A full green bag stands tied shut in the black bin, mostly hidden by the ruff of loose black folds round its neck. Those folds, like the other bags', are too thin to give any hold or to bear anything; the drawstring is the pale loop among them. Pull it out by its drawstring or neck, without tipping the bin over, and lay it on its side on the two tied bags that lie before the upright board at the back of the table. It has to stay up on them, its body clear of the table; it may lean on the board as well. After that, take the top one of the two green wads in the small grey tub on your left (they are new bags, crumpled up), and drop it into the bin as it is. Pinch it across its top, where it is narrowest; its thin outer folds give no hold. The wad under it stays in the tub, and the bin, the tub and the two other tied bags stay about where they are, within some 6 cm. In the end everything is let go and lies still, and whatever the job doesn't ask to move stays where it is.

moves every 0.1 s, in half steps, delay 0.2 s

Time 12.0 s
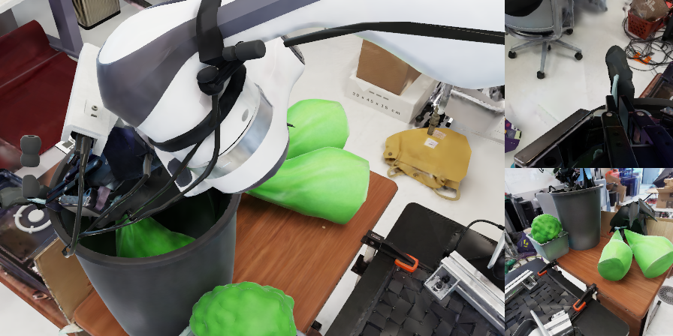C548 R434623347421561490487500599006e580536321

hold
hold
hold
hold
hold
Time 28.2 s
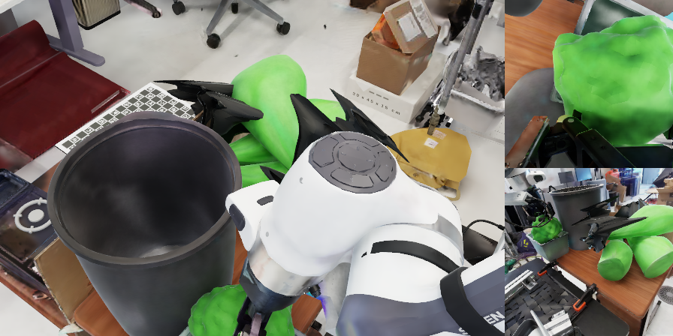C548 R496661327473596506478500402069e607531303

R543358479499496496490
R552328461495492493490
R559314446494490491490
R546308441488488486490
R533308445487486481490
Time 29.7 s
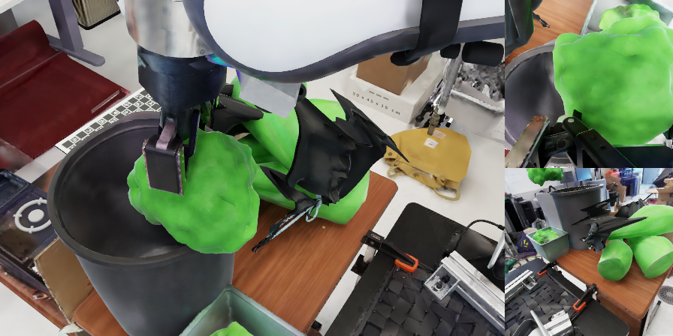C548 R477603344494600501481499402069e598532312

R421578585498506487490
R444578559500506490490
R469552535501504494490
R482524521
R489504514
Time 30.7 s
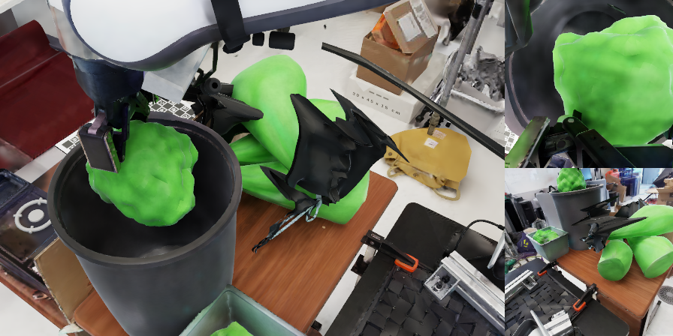C548 R462617360499600499479499402069e577538327

R499504504
R500504502
hold
hold
hold
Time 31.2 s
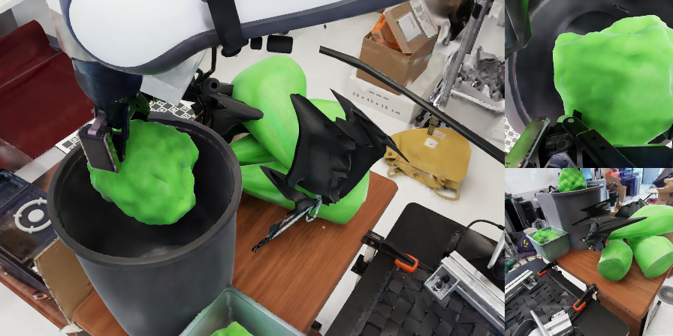C548 R461618360499600500478500402068e576538327

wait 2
R502500498500500498519
R502500498500500498519
R502500498500500498519
R502500500498500498513
hold
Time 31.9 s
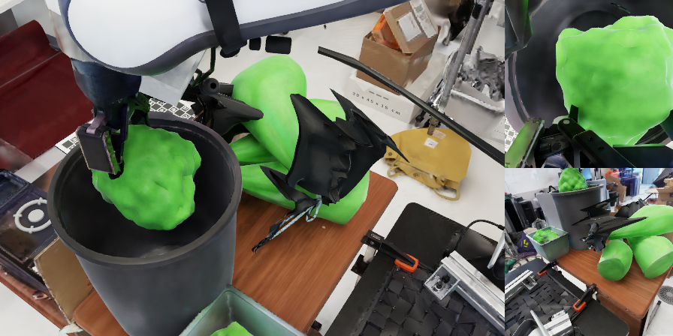C548 R461618360499600500478500402083e576539327

hold
hold
hold
hold
hold
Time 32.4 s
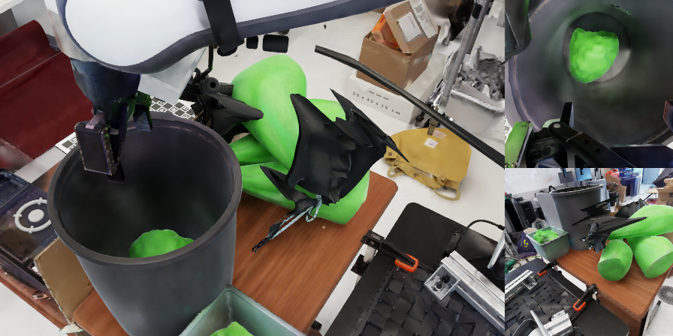C548 R461618360500600500478500402088e576539327

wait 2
R500474498
R502448498500500502500
R508416491
R517396485
R525398476
R530408471
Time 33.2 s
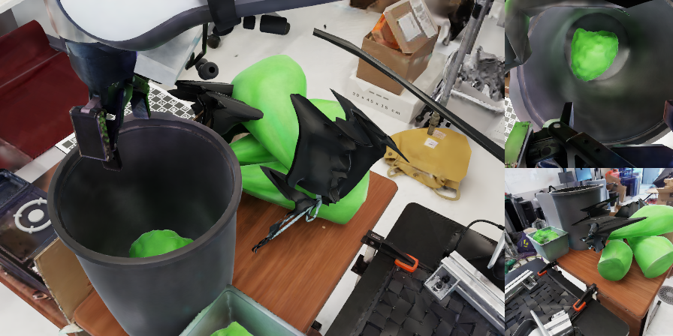C548 R462610361501600500478500403088e576538327

R523442474
R514470480
R507492485
R504502489
R504502489
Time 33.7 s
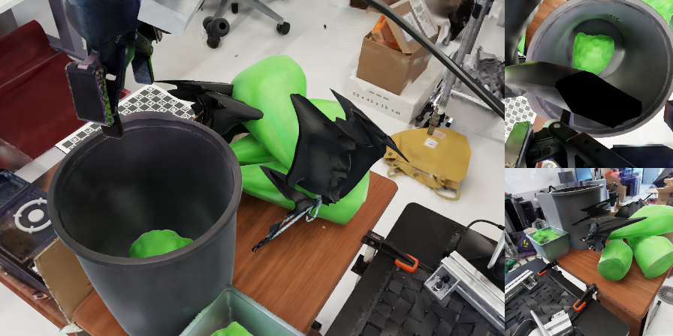C548 R465598359500600501478501402088e579537325

R504502489
R504502491
R505502495
R505502497
R504500499
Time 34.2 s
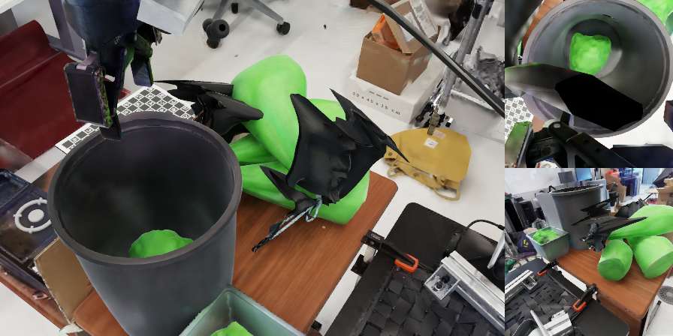C548 R465598358500600500478500403088e579537325

R504500499
R504498501
hold
hold
hold
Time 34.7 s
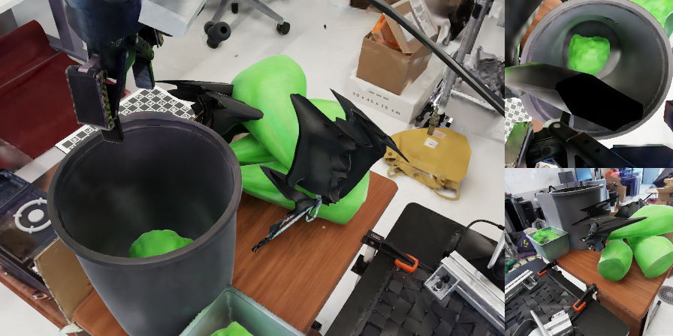C548 R466598357500600500478500402088e579537325

hold
R497502504
R497502504
R496500501
R496500501
R496500501
R496500501
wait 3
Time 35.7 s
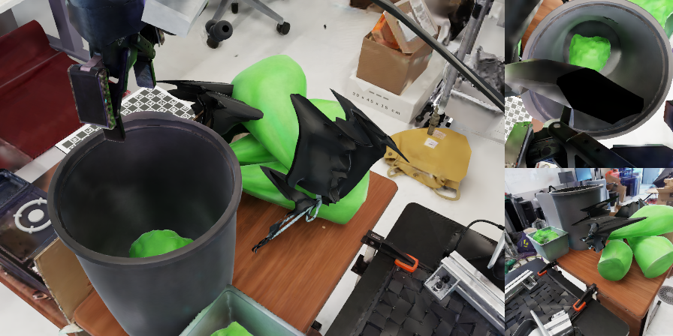C548 R466598357500600500478500402088e580536324

hold
hold
hold
hold
hold
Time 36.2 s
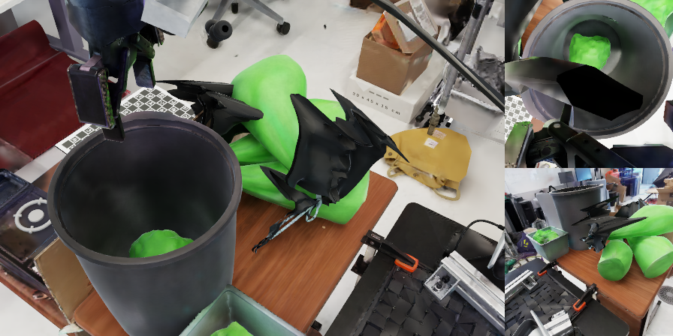C548 R466598357500600500478500402088e580536324

hold
hold
hold
hold
hold
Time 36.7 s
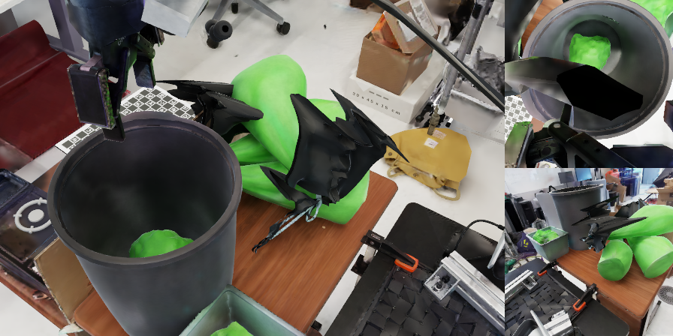C548 R466598357500600500478500402088e580536324

hold
hold
hold
hold
hold
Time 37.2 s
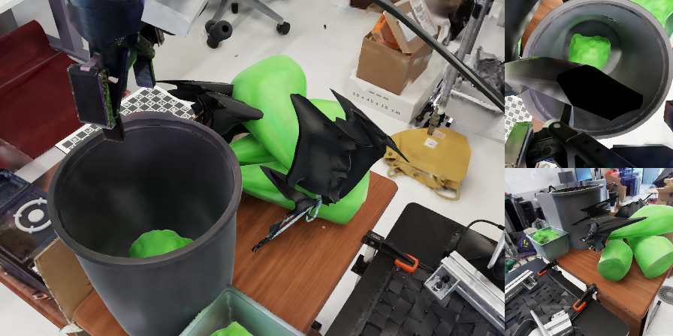C548 R466598357500600500478500402088e580536324

done
